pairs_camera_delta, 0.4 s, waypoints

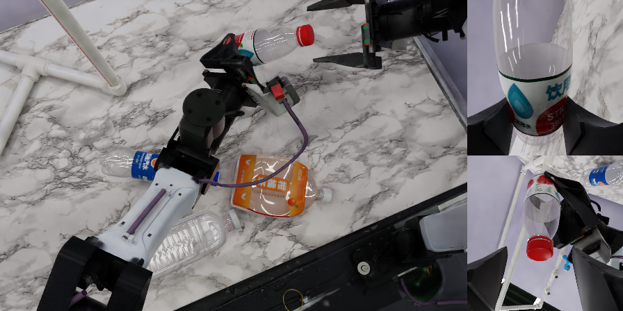R 136 -191 601, -82 3 58, 13 98 12, 75. L 10 -185 675, 46 -84 28, 51 51 69, 49. Camera 777, 0 -24 -97

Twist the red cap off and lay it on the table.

R: position x=+0 y=+1 z=-1 rotation rx=-0.3 ry=-0.1 rz=+0.2 grip=-1 | L: position x=+0 y=+0 z=+0 grip=-43
